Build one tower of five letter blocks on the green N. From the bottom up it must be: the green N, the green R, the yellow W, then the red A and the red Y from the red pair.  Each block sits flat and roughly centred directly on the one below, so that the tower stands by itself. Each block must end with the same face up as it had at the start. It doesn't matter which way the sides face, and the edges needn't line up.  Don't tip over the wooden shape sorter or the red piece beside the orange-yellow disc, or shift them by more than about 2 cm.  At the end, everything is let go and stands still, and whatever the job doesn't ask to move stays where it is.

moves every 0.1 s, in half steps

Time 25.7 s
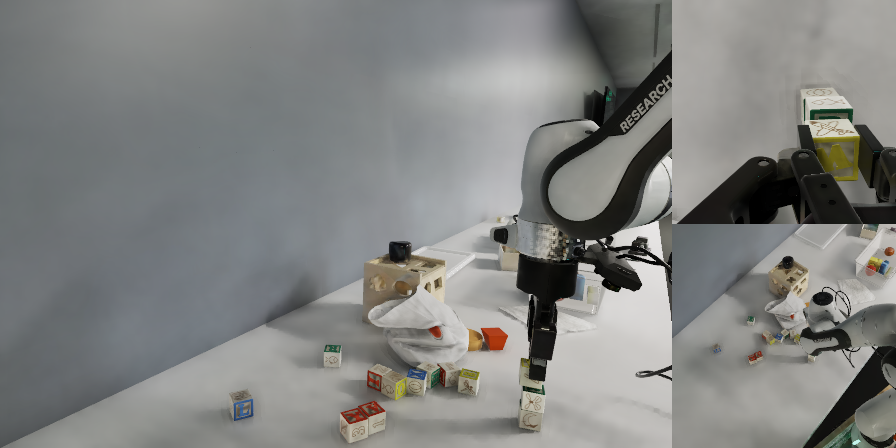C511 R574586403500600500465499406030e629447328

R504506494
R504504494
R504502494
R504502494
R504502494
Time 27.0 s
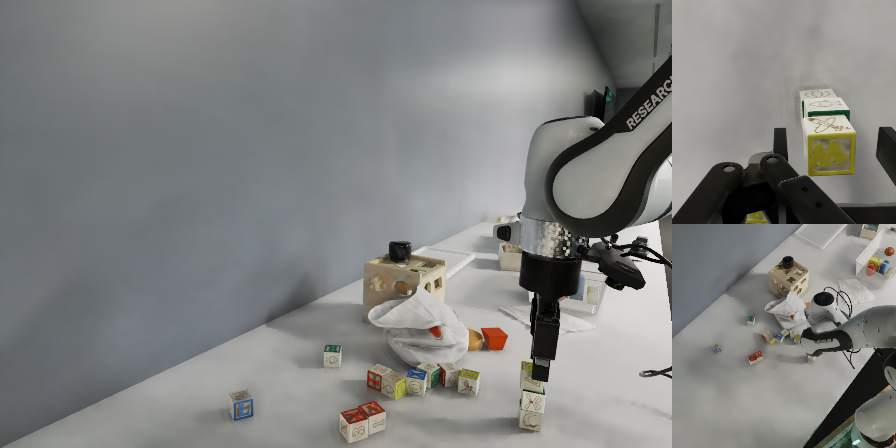C511 R575583402500600500463500407058e630447326

R451404484498476498500
R407416490498460500500
R354458492498438498500
R320500493496424496500
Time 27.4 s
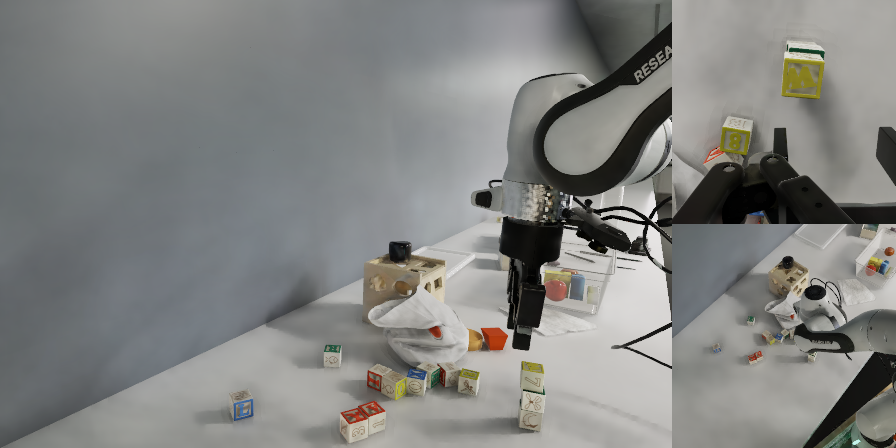C511 R562572400498600504480503402058e632447322

R302542491493416493500
R296570497493412491500
R305590506495416492500
R312602512495420494500
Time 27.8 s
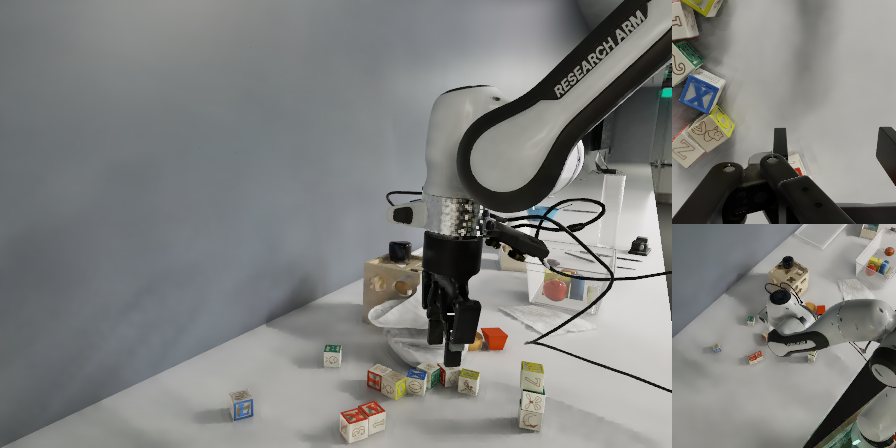C511 R535578396498600502520502402058e618450336

R342602515496432496500
R368596517496442496500
R408578518498460496500
R438560519500472498500
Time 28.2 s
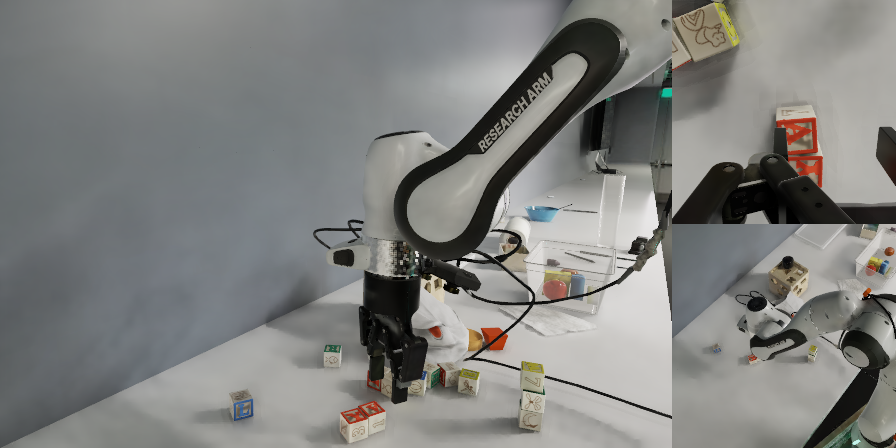C511 R518591396499600499543500410058e604457349

R462536519500482498500
R477516516502486498500
R483504515502488498500
R487500513502490498500
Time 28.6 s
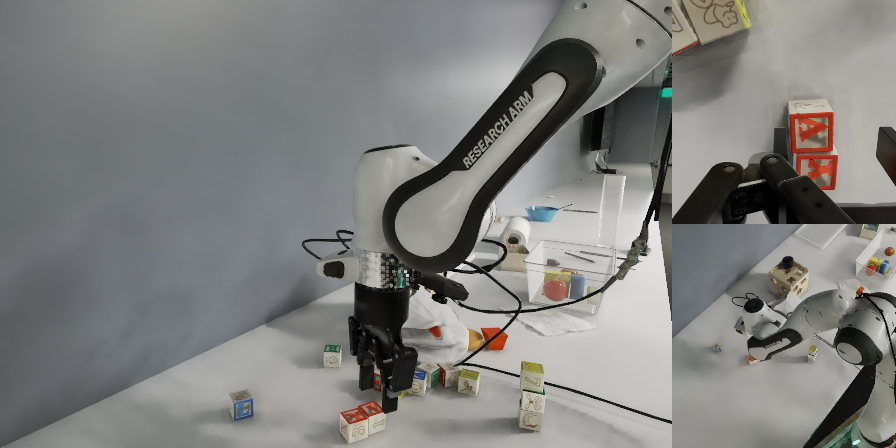C511 R516594396499600499545499411058e600459352

R487500511502490498500
R489502509502492498500
R491504507502492498500
R496506506
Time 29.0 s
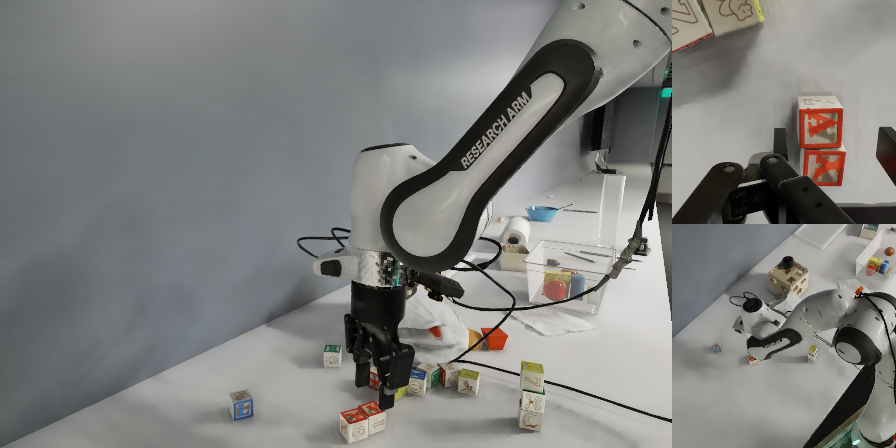C511 R514594397499600500548500412058e600460352

R498504502
hold
hold
R504498500
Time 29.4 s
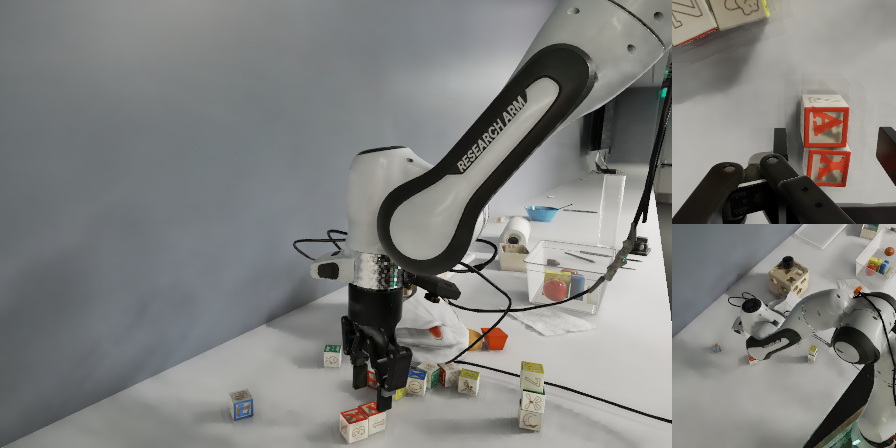C511 R514595398499600500549500413058e599460353

R504498500
R504498500
R504498500
R504498500
hold
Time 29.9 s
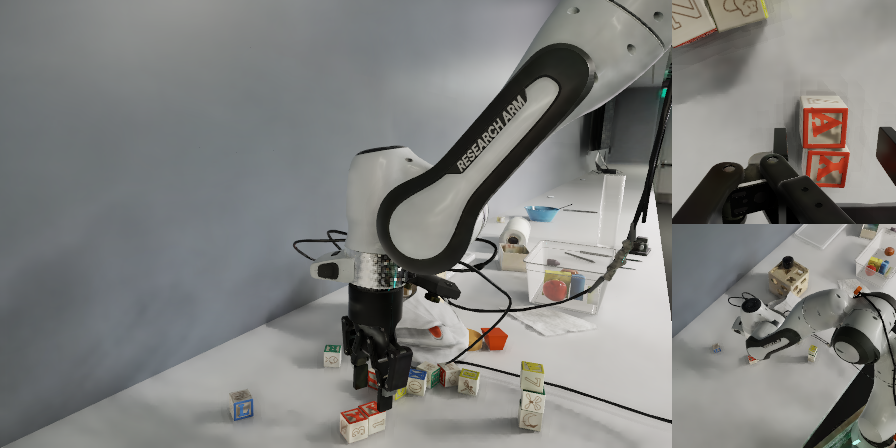C511 R514595398500600500549500413058e599460353

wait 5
R498512502
R496526506
R494540505
R494552503
R490552505
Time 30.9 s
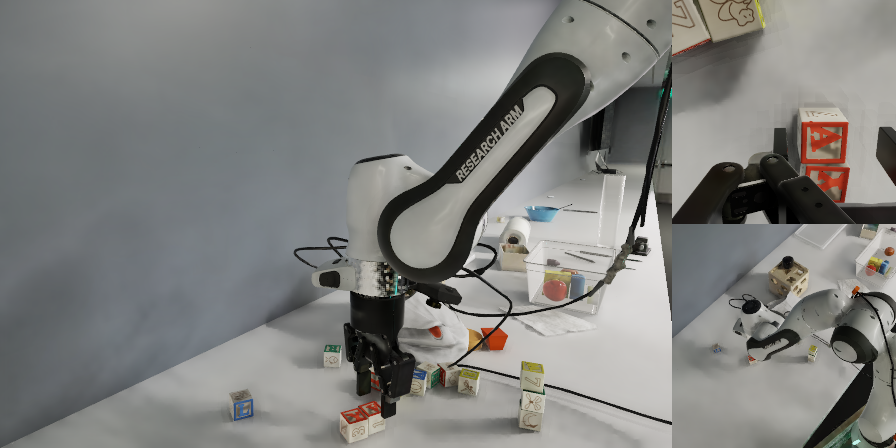C511 R515598398502600500550499414058e598461354

R486546505
R482534504500504504460
R482524504502504504460
R481516506502504504460
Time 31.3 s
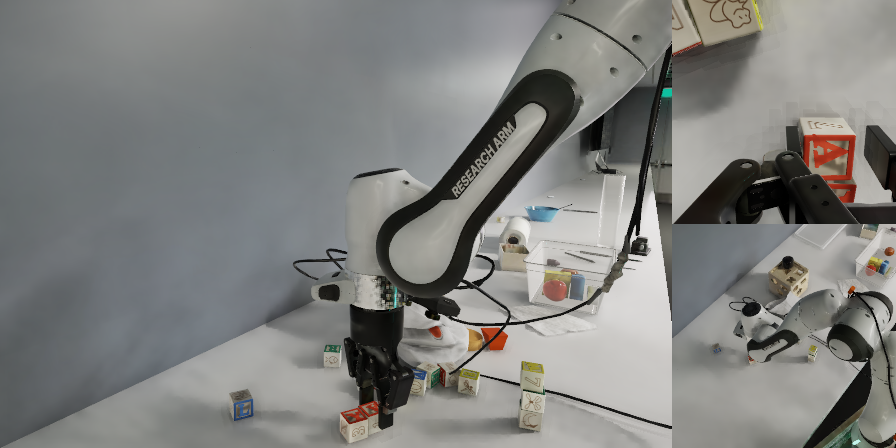C511 R516602398503600499551498414039e596463356

R482512504502504504460
R488508503501506506466
R492508499502506504470
R500496498502506504470
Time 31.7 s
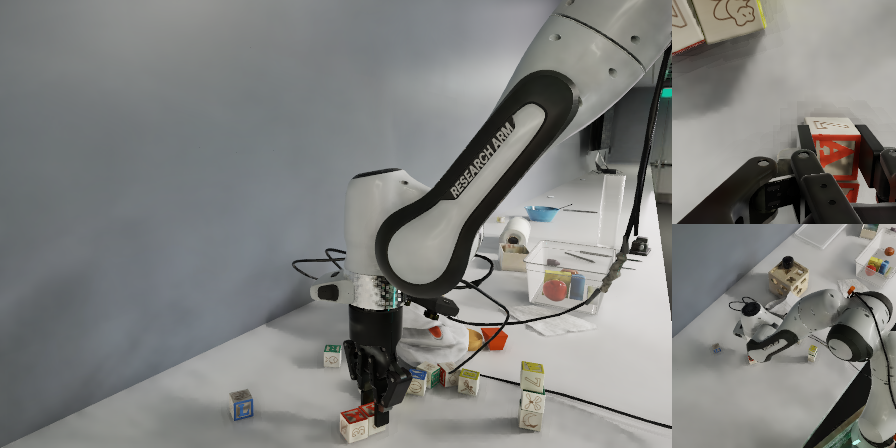C511 R515602398502600499551498414030e596463356

R508484497502506504470
R522448496502508504490
R535412495502512504490
R568382498500528504490
R597364498500544504490
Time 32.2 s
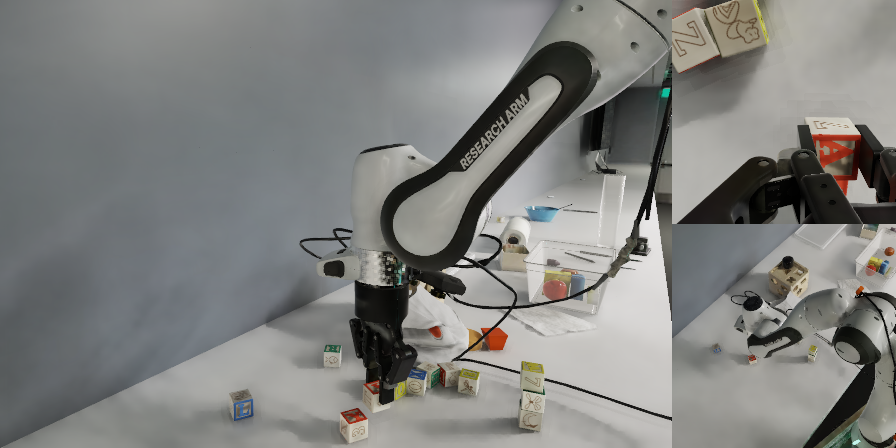C511 R518592400502600500546499411030e602458351

R635376495500562504490
R663394494500574504490
R688422490500580504490
R702442489500584504490
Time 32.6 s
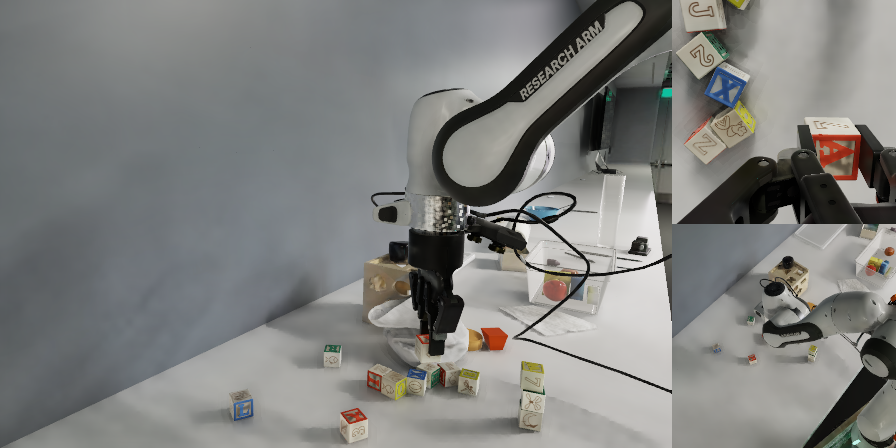C511 R535577403502600500520500402030e616450340

R698460487500582504490
R686472486500578504490
R654490483500566504490
R624502482502558504490
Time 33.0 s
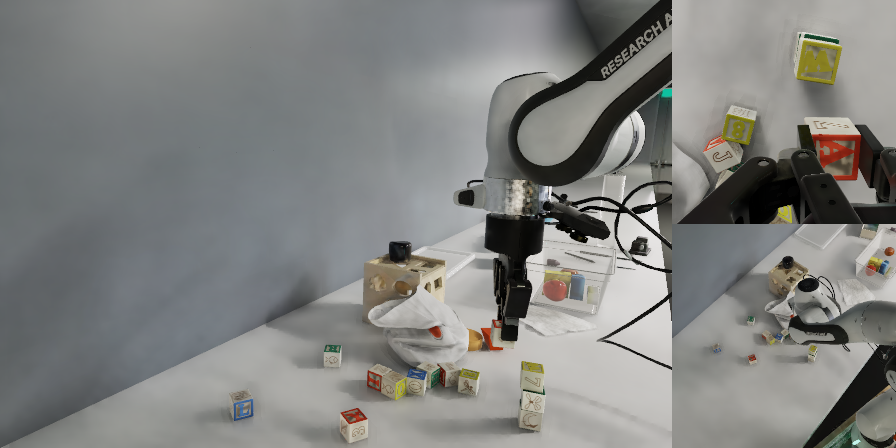C511 R565571404502600499480500402030e631447325

R580518483502540504490
R546528484502526504490
R519524490502516504490
R504518494502512504490
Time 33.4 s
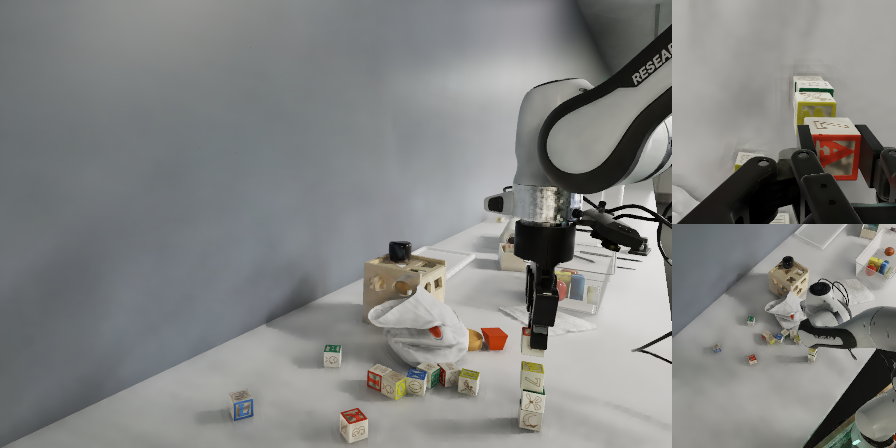C511 R573573402503600499470499404030e634447321

R500512500503510506490
R498508502503510506490
R498508502503510506490
R498508502503510506490
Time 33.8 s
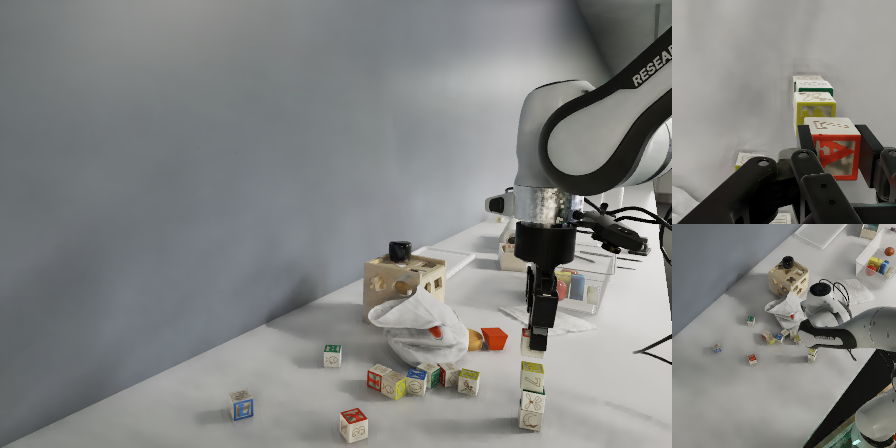C511 R572574402501600499468499405030e634447321

R500508500502508504490
R502506500
hold
hold
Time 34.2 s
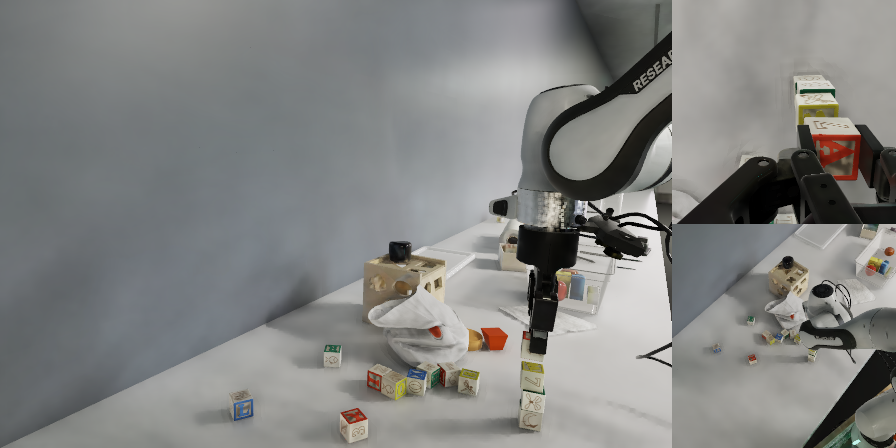C511 R573575402500600499466499406030e633447321

hold
hold
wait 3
R504506500500494500490
R510516503500490500490
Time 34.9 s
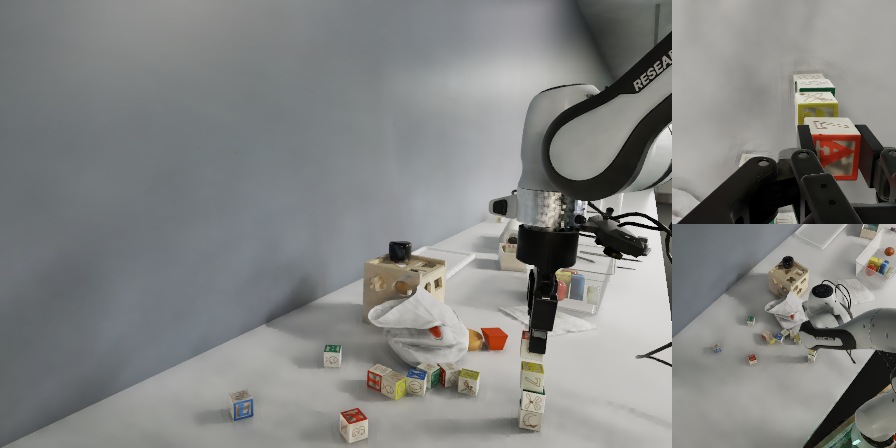C511 R573575402500600500466500406030e633447321

R510522503500490500490
R508528503500492500490
R506524504500492500490
R503522506500494498490
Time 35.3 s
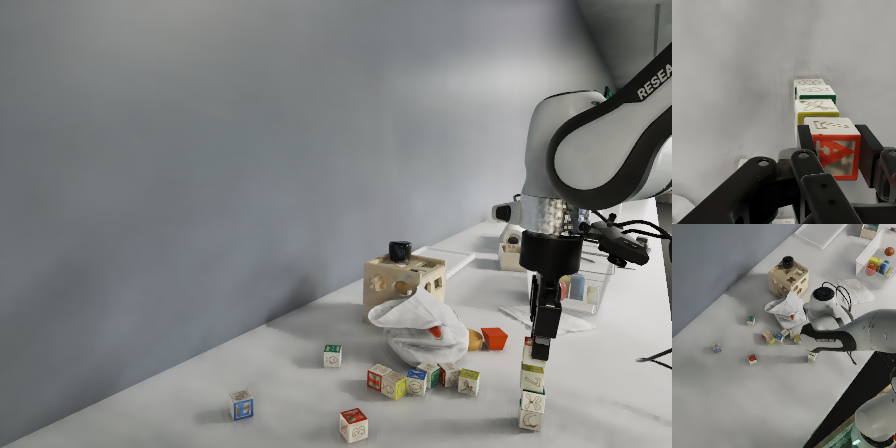C511 R574577401499600500467500406030e633447321

R501516508498494498490
R501514508498494498490
R501512508498494498490
R501510510500494498490
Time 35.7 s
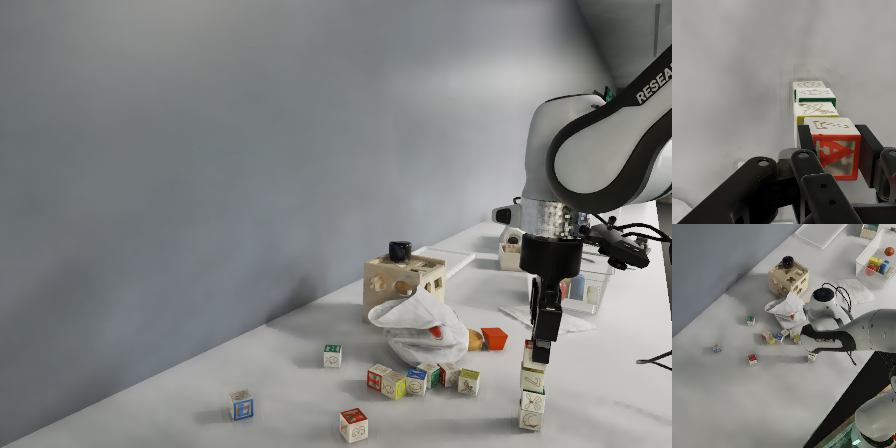C511 R574578401500600500467500406030e633447322

R501508510500494500490
R501506508
R501502508500496498528
R501500506500498498528
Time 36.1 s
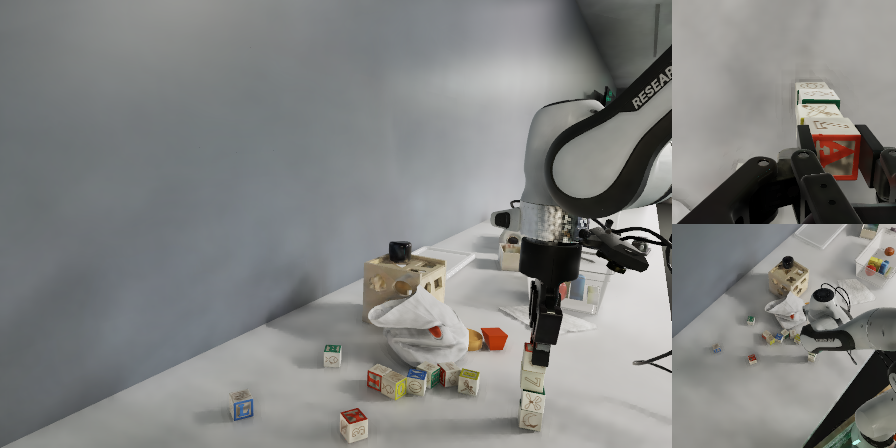C511 R574579402500600500469500405034e632447323

R499496506500500498528
R500494502500500500520
R504480496500500500510
R507470489
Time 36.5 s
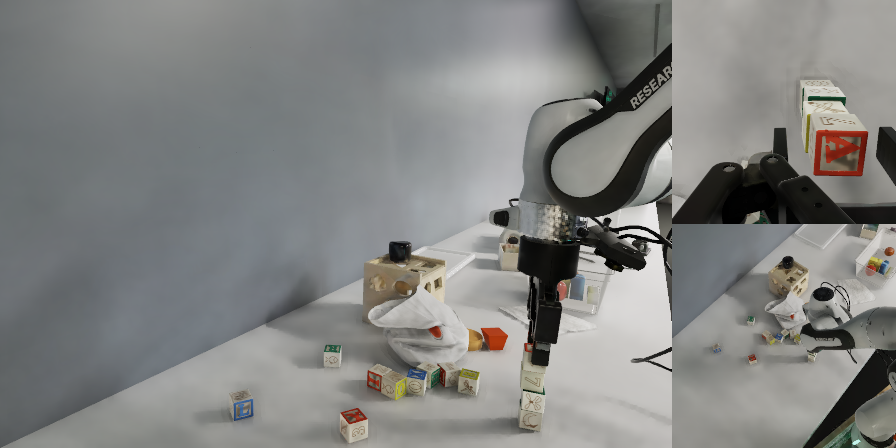C511 R574579403500600500469500405058e632447323

R504438482498502500500
R502408476498504498500
R464406479498516500500
R427418480500526500500
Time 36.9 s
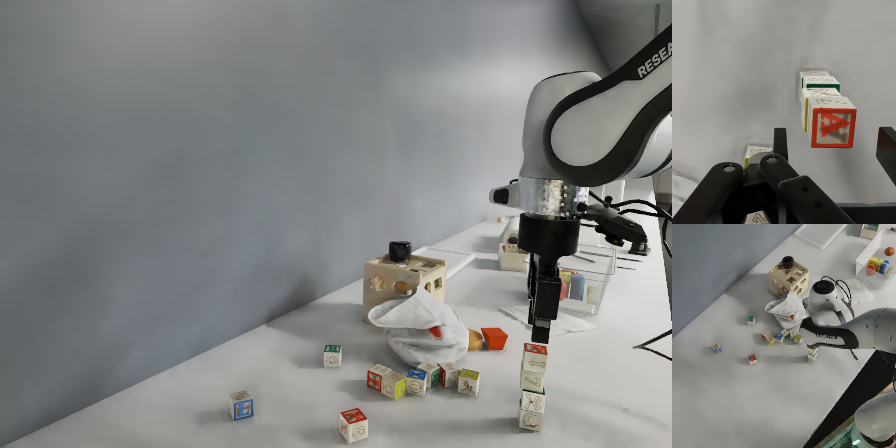C511 R572569404500600501467501406058e634447319

R376462471498544500500
R339502462496554500500
R315540456492562499500
R303566457490568501500
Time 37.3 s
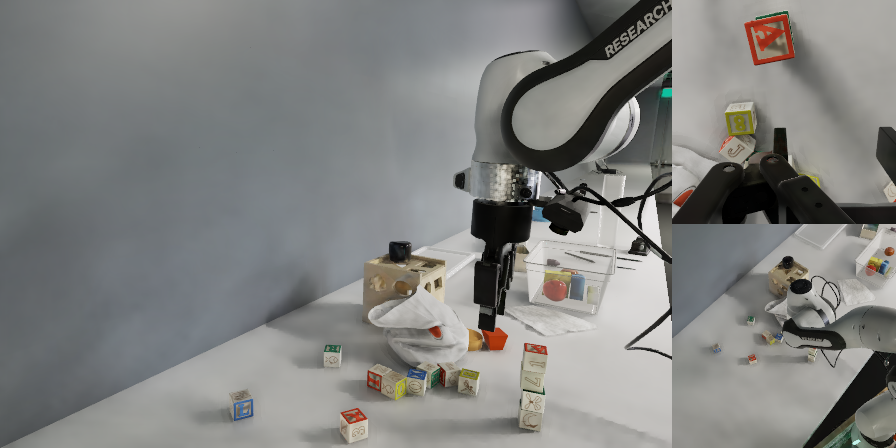C511 R552567400500600503446503416058e628447324

R300584465492568501500
R304594471494568501500
R317600476494564499500
R329602477494560499500
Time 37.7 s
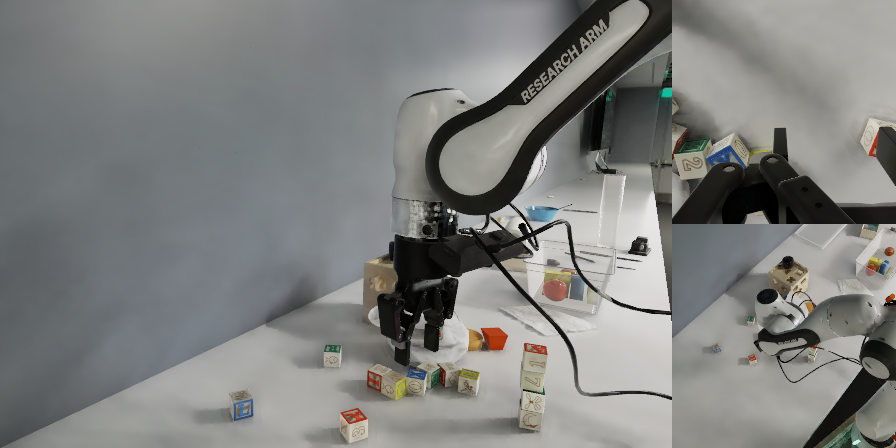C511 R529577396500600502425501434058e614451340

R357594480496550500500
R381586484496542500500
R417564487498530500500
R445546491500522500500
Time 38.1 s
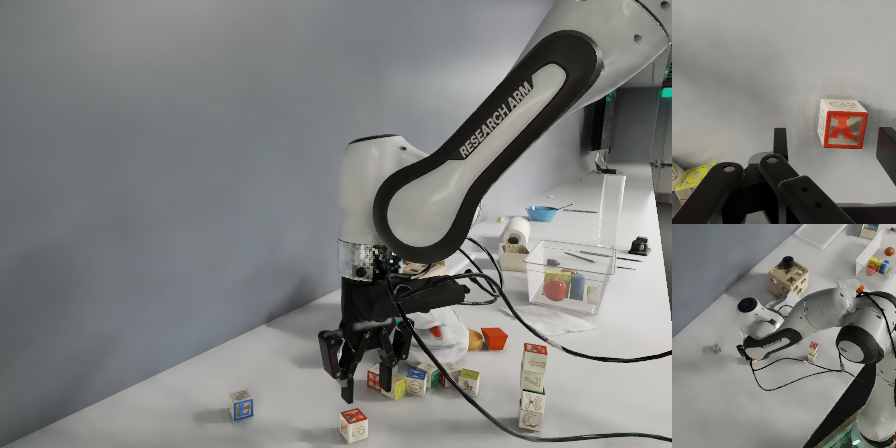C511 R511592394500600499412500452058e600460354

R466522493502514500500
R481506492502510500500
R487496491502506500500
R489492489
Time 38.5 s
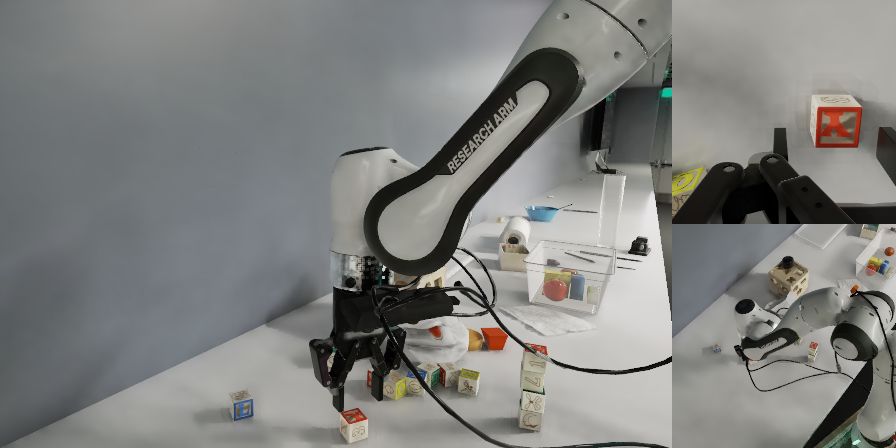C511 R509595395500600499411499454058e598462356

R491492487
R491492487
R493494487
R497494492
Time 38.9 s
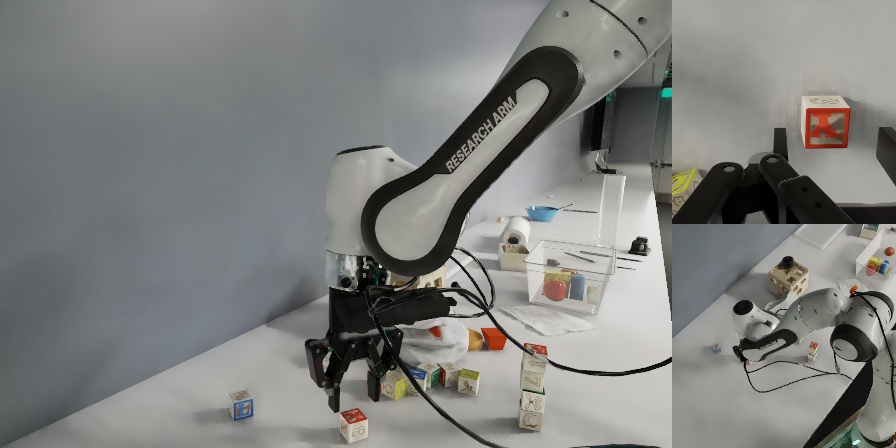C511 R507595394500600499410499456058e597462356

R502496496
R504496500
R506496503
R506496501
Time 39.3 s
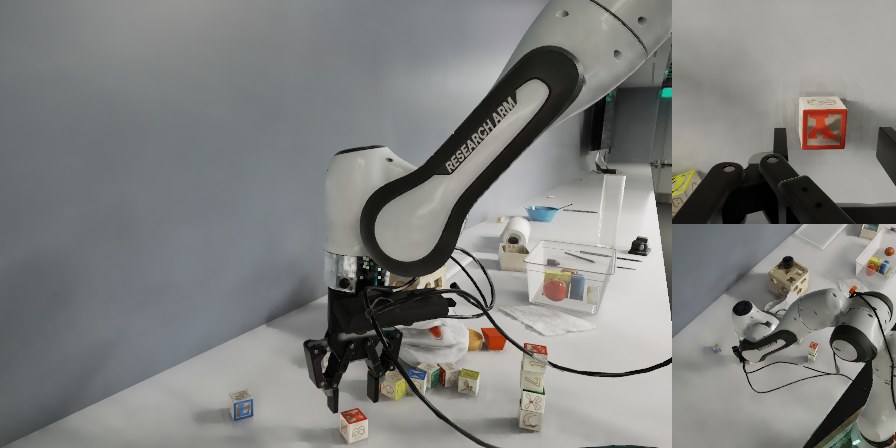C511 R507595394500600500410500456058e597462355

R504496500
R504496498
R504498498
R504498496
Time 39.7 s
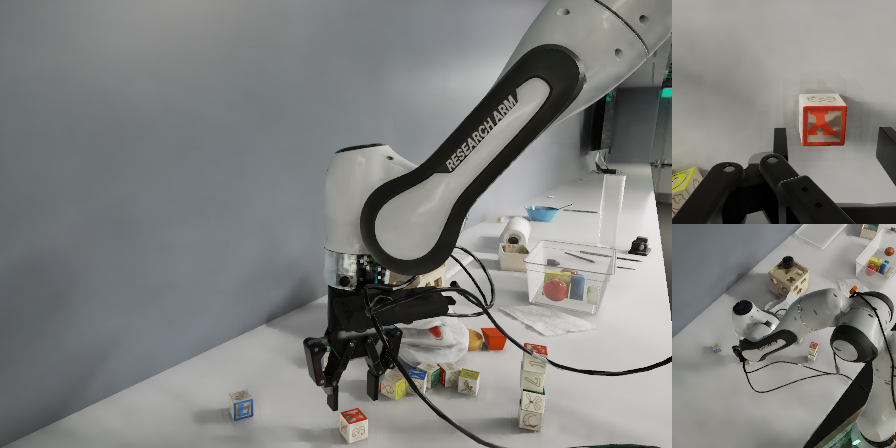C511 R507594394500600500410500456058e597462355

R504500496
R504500496
R502516498
R500532498
R498544500
R496556500
R490556501
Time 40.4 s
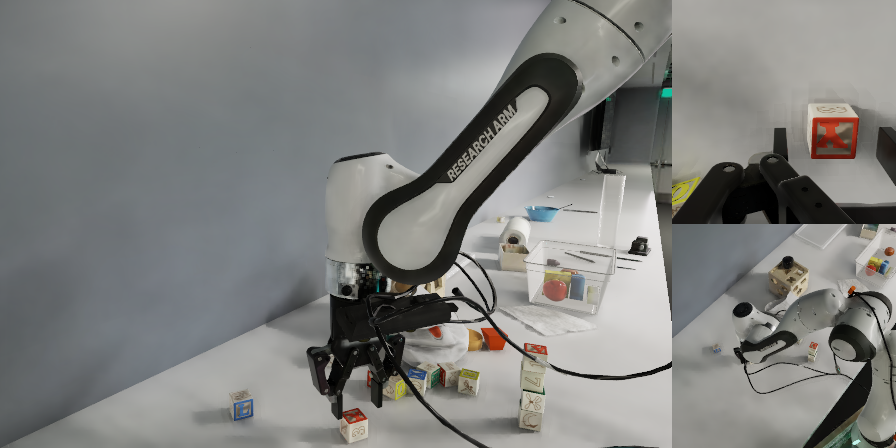C511 R509598394502600500410501456058e596463356

R486550503
R484538503500502504460
R484528505500502504460
R482520504500502504460
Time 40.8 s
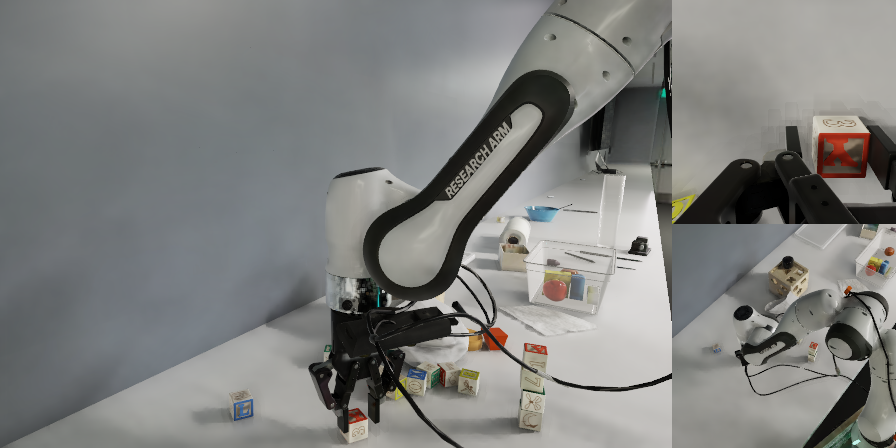C511 R509602393502600499410502456040e595465358

R482516504502502504460
R484512503502502504466
R488512501502502504470
R494500499499502506470
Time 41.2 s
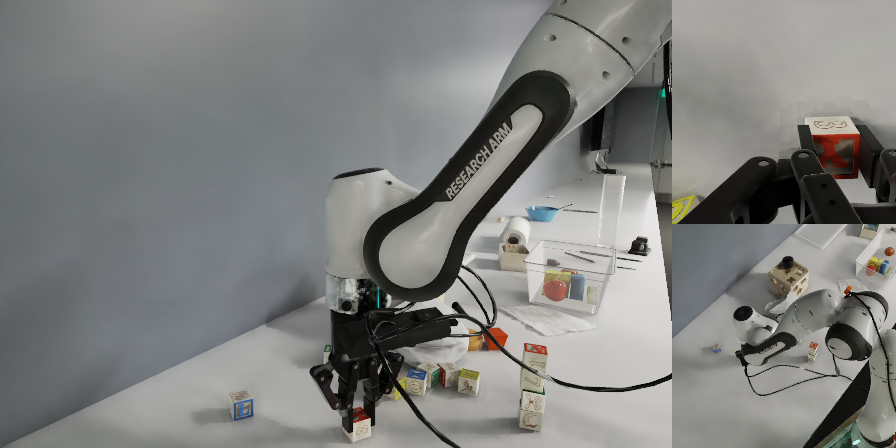C511 R509602393502600500410502456030e595464357

R498488496499500506470
R508454495
R517420493500498504490
R544386500500486504490
R572364504496474504490
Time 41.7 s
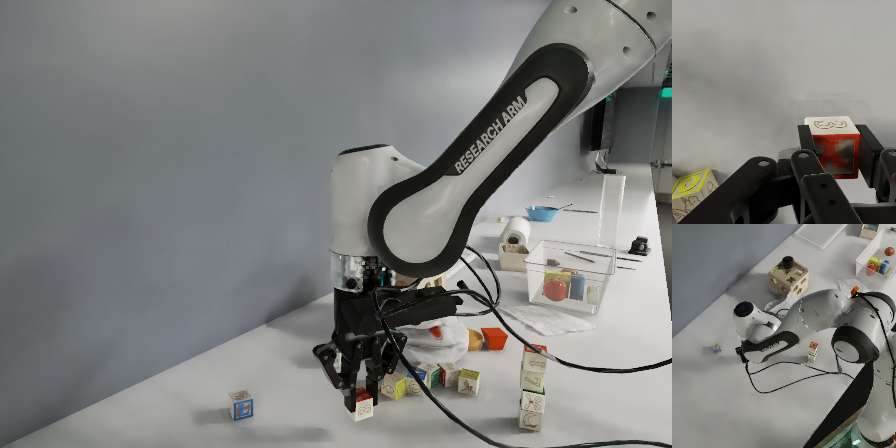C511 R511592394501600502412502453030e600460353

R611366511496460504490
R643380514496452502490
R670404512496444502490
R682420509496440502490
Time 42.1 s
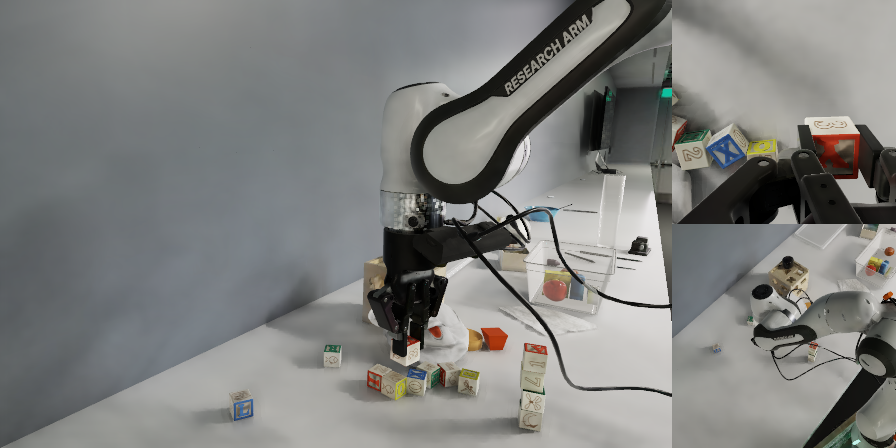C511 R529574399502600501425502434030e615451340

R686436508498438504490
R688444508498438504490
R674456505498440504490
R658464503497444506490
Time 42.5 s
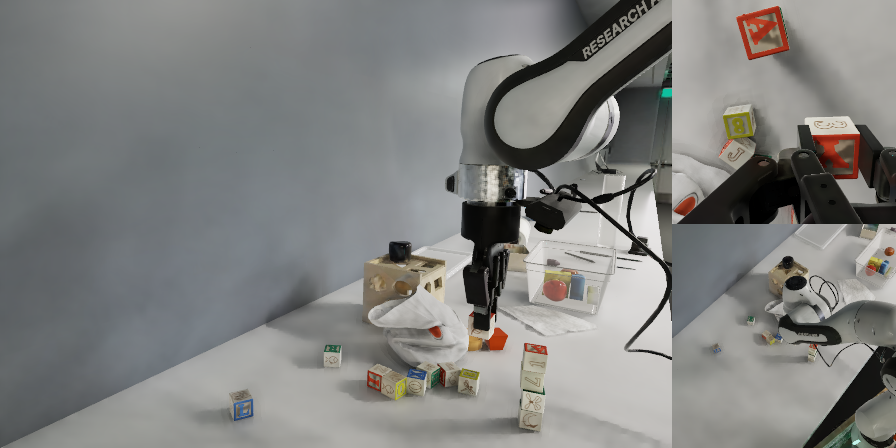C511 R557566402503600500448502415030e628447325

R624482501497454506490
R597496498497462506490
R556512497497474506490
R528522496499482506490
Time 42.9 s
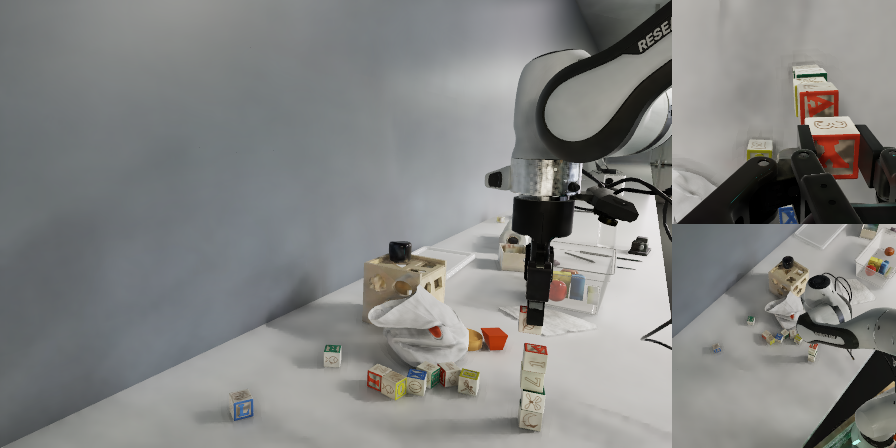C511 R572565402503600500463501407030e636447317

R508520501499490506490
R497514506501494506490
R493506509501496506490
R491502511501496506490
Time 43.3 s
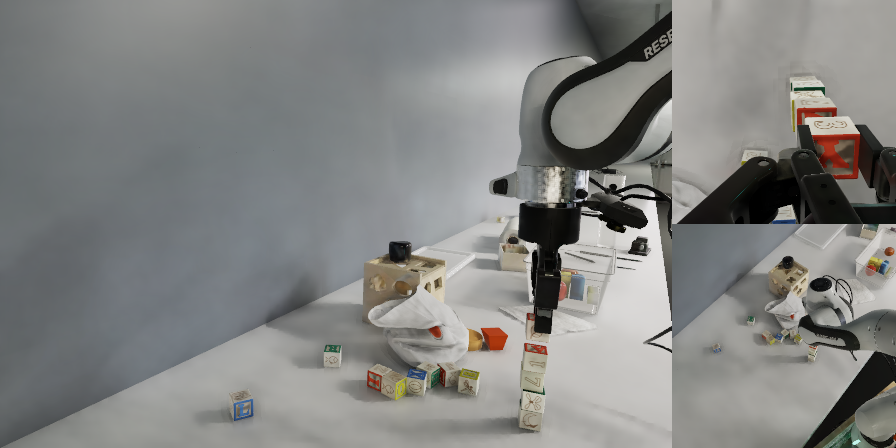C511 R573567401503600499464500407030e636447316

R491502513501496506490
R491502513501496506490
R493502511501498506490
R493504507
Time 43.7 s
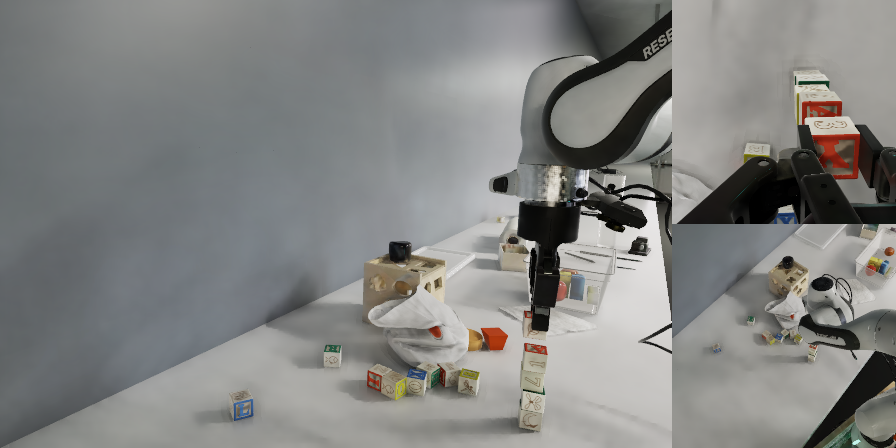C511 R573567402501600500466500406030e636447316

R496504504
R496504500
R496504498
R498504498
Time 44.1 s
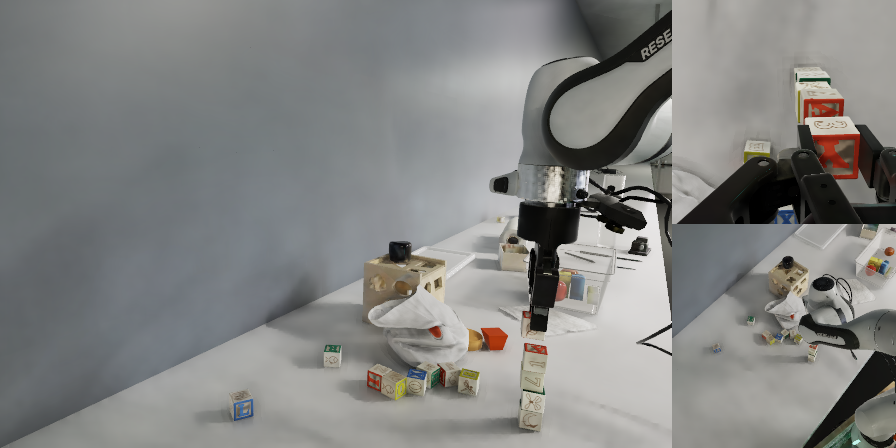C511 R572567402500600500466500406030e636447316

hold
hold
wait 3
R506506499
R512514497
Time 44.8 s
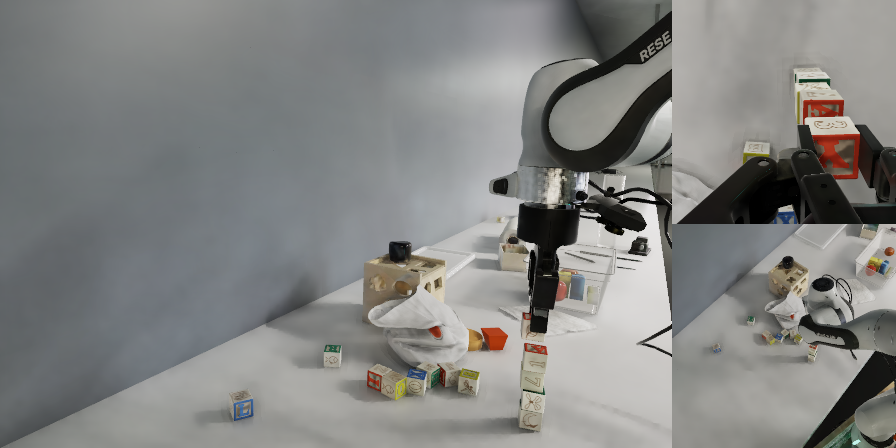C511 R573568402500600500466500406030e635447317

R512520497
R508524499
R506518499
R502514500
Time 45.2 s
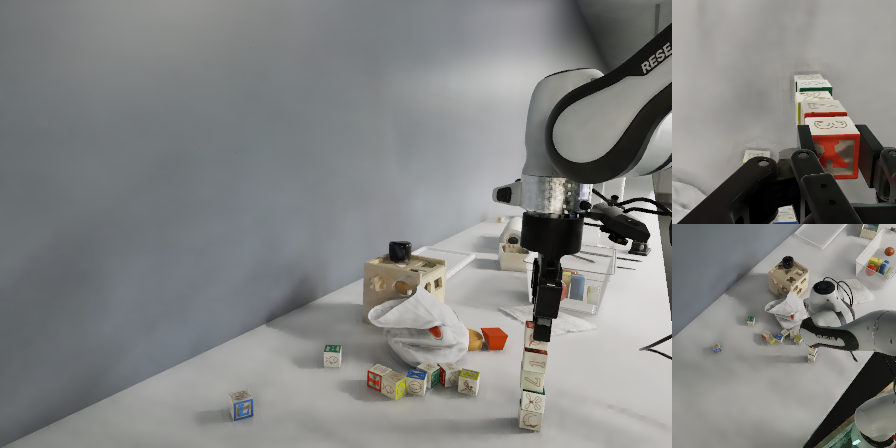C511 R574571402500600500465500406030e635447317

R502506502
hold
hold
hold
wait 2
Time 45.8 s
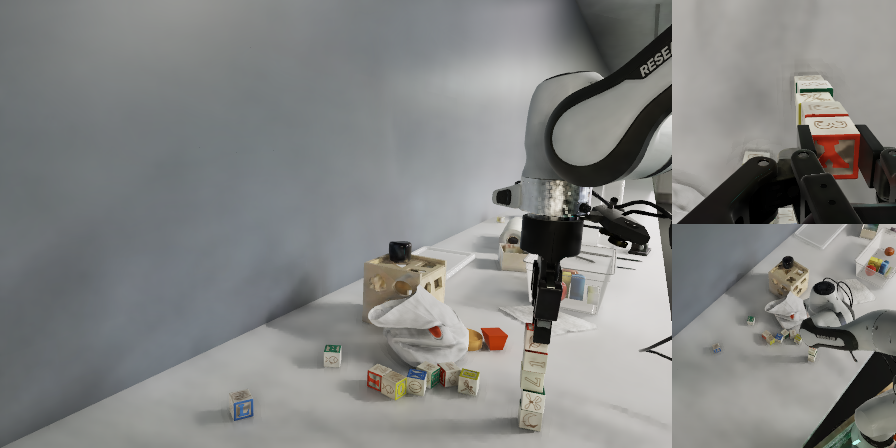C511 R574571402500600500466500406030e635447318

R502500502500498500528
R502500502500498500528
R502498500500500500528
R502496500500500500520
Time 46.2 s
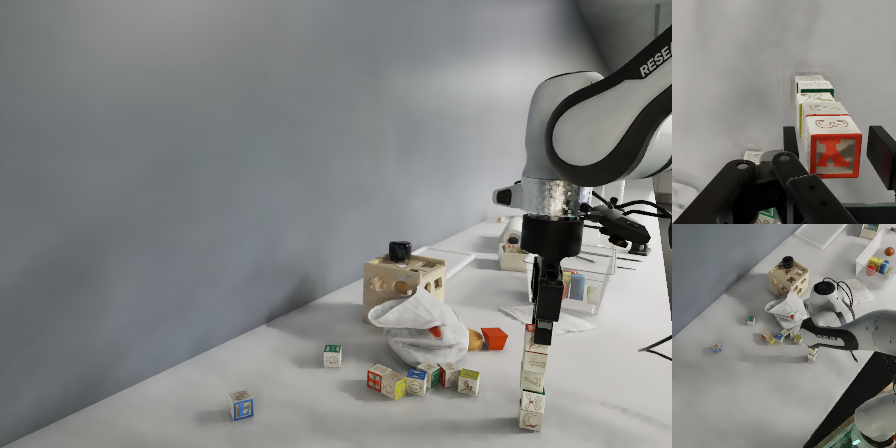C511 R574571402500600500466500406052e635447317

R504484494500500500510
R507474491
R511440483
R518410473
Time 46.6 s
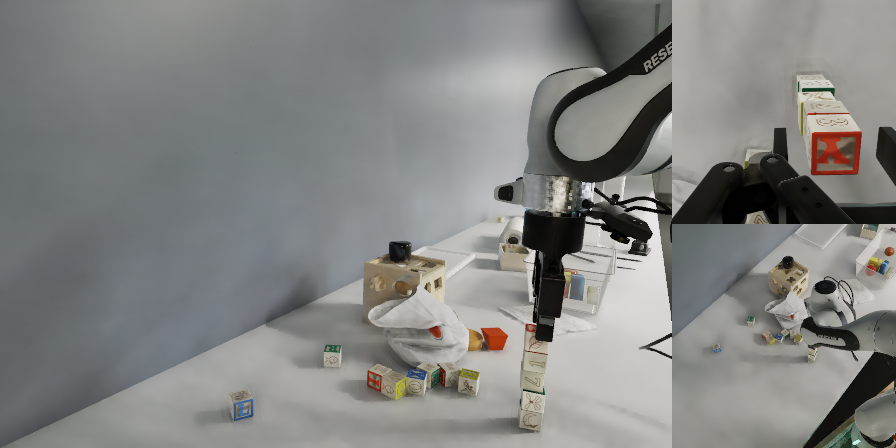C511 R575569402500600500466500406058e636448315

R519392469500500500529
R516386471500500500529
R512408473498500500527
R508432477498500500517
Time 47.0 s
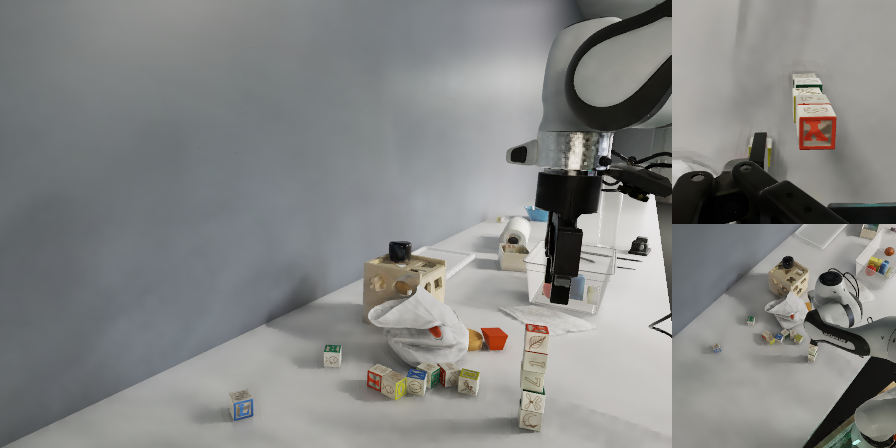C511 R577555400499600502466501406084e642449306

R504460480496500500506
R501478484
R499486486494498497500
R499490486494498497500
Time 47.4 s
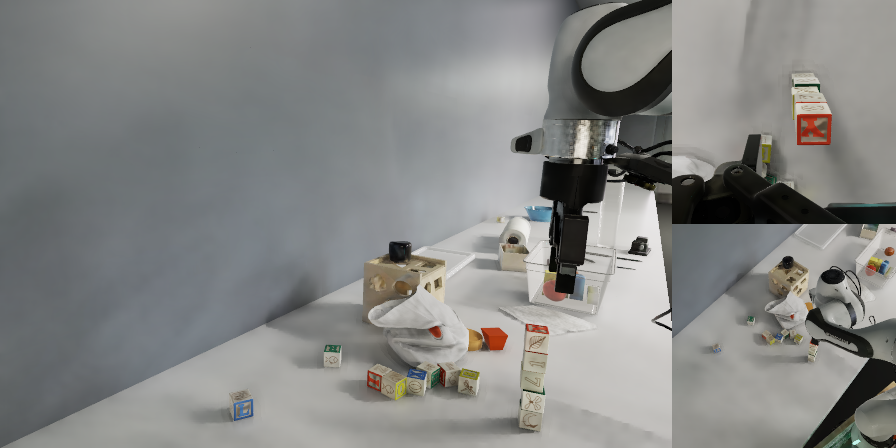C511 R577553400499600502466502406087e643450304

R497488486
R497488488
R497490490
R497492494
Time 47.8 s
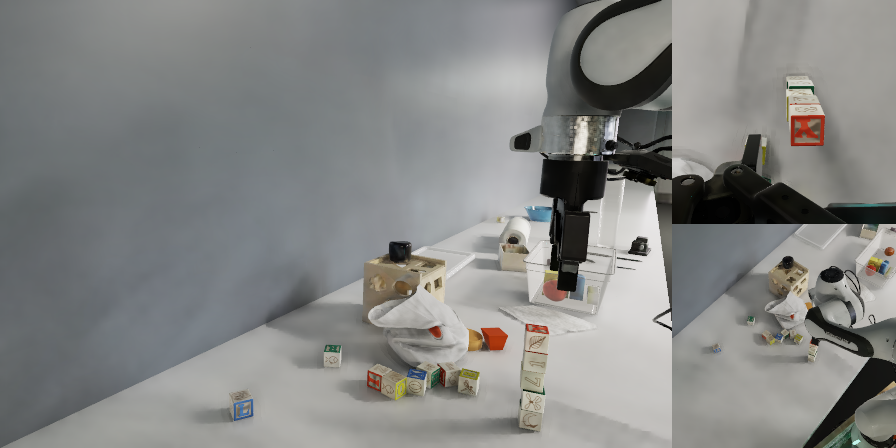C511 R577551398500600500467500406087e643450304

R498496496
hold
hold
hold
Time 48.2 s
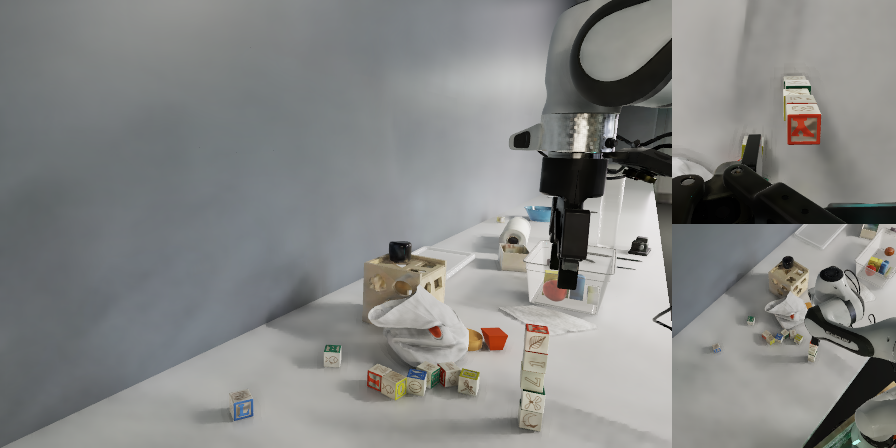C511 R577551398500600500467500406087e644450304

hold
hold
hold
hold
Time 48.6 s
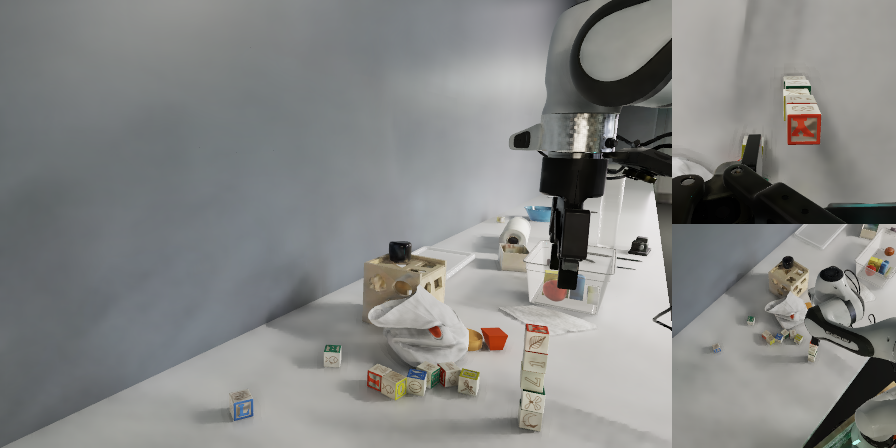C511 R577551398500600500467500406087e644450304

hold
hold
hold
hold
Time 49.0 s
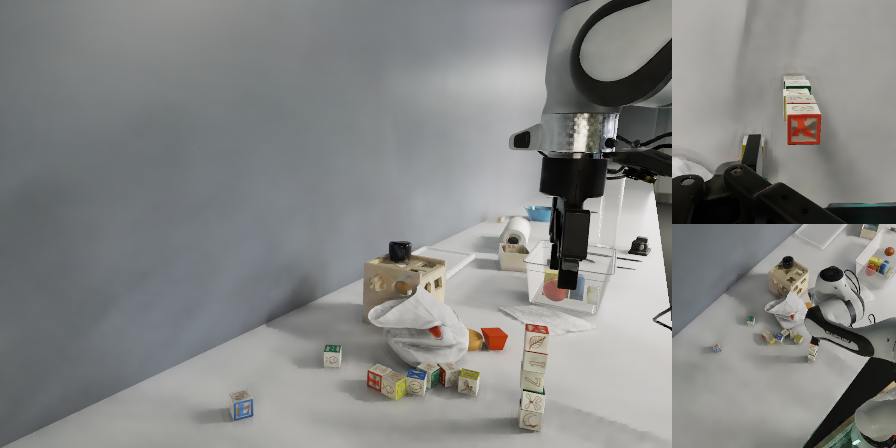C511 R577551398500600500467500406087e644450304

hold
hold
hold
